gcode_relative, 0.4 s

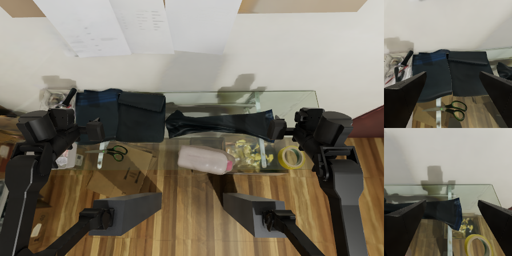R 349 -349 285, 77 1 -64, 0 -100 -1, 85. L 351 349 273, 74 -1 -67, -6 -100 -5, 86. Camera 135 -37 861, 30 2 -95, 0 -100 -2

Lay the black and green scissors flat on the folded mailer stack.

T2 G91 G1 X2.1 Y5.0 Z-40.5 A10.0 B9.0 C-9.7 S85.6
